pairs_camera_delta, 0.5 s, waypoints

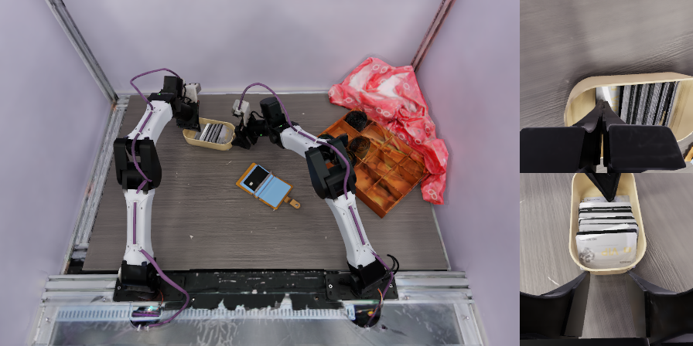R -86 -131 1134, -88 -1 47, 27 -84 48, 50. L -230 -168 1174, 32 3 95, 94 9 -32, 0. Camera 966, -2 -49 -87

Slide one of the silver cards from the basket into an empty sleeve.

R: position x=+0 y=+0 z=+0 rotation rx=+0.0 ry=-0.1 rz=+0.0 grip=+1 | L: position x=-6 y=+0 z=+0 rotation rx=-0.3 ry=-1.2 rz=-0.3
